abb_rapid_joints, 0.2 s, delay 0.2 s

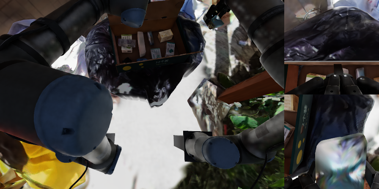R joints -84 -113 -80 -77 95 -23, 656 -351 640, 0 9 -100, 46 -88 -8, 72. L joints -106 -110 -88 -45 108 -26, 679 60 693, 49 17 -85, 25 -97 -5, 0. Camera 72 -2 1202, 27 3 -96, 3 -100 -2
T_ROB_R: MoveAbsJ [-84.4,-112.9,-80.0,-76.7,95.5,-22.7], vmax, fine, tool0;
T_ROB_R: g_MoveTo 72.5;
T_ROB_L: MoveAbsJ [-105.9,-110.0,-88.4,-45.0,107.7,-25.6], vmax, fine, tool0;
T_ROB_L: g_MoveTo 0.0;

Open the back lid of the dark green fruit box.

T_ROB_R: g_MoveTo 32.2;
T_ROB_L: MoveAbsJ [-104.9,-112.2,-85.2,-45.7,107.3,-24.6], vmax, fine, tool0;
T_ROB_L: g_MoveTo 0.3;
